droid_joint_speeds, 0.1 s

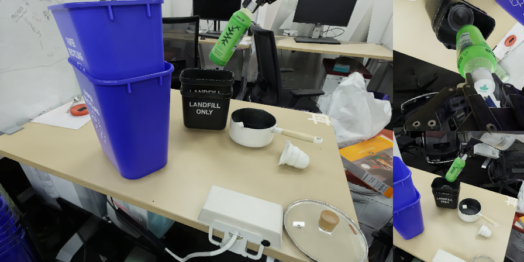R joints -5 12 -7 -98 31 138 -10, 743 -95 430, 56 21 -80, 23 89 39, 30. Camera 266 496 458, 65 -54 -54, -63 -78 2

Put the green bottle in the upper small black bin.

[-0.02, 0.07, 0.05, -0.23, 0.23, 0.27, -0.26, 1.00]
